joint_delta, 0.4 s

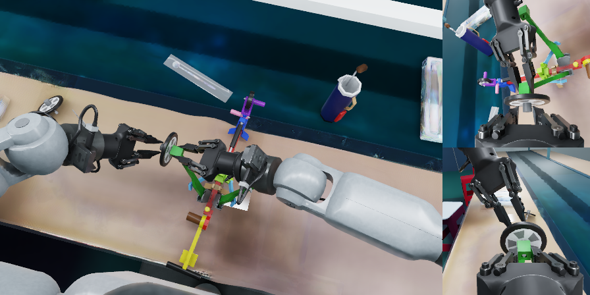R joints 12 40 -73 118 65 -12 -8, 350 129 217, 10 87 -47, 99 -13 -2, 22. L joints 40 2 5 -135 -17 16 38, 347 171 237, 36 -53 -77, -87 12 -49, 25. Camera 136 -28 1060, 28 7 -96, 24 -97 0

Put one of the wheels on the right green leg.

R500499500499500501500492 L492730662486446360245499
